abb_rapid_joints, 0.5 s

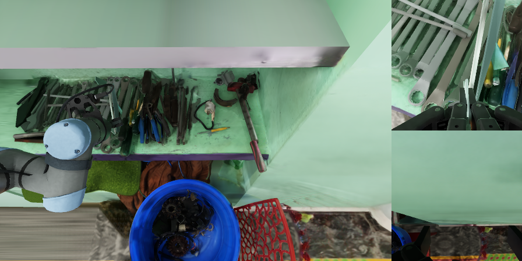R joints -71 -53 -112 -77 82 15, 371 -526 423, 48 2 -88, 2 -100 -1, 88. L joints -102 -95 -133 -9 107 -33, 496 307 141, 57 17 -80, 39 -92 9, 3. Camera 148 2 756, 48 1 -87, 4 -100 0
T_ROB_R: MoveAbsJ [-71.1,-53.3,-111.9,-77.0,82.2,15.4], vmax, fine, tool0;
T_ROB_R: g_MoveTo 87.6;
T_ROB_L: MoveAbsJ [-102.5,-94.8,-133.1,-9.1,106.7,-32.8], vmax, fine, tool0;
T_ROB_L: g_MoveTo 3.4;

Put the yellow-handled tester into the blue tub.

T_ROB_R: MoveAbsJ [-49.2,-56.9,-119.4,-83.3,70.7,33.4], vmax, fine, tool0;
T_ROB_L: g_MoveTo 0.3;
